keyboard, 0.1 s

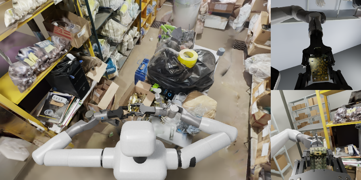R -30 848 433, -98 -18 0, -3 17 98, 48. L -48 872 429, 98 -20 7, -3 17 99, 40. Camera 1185, -1 83 56, 100 1 0

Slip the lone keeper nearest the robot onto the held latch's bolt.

R> z6 L> d1 f2 s1 x40
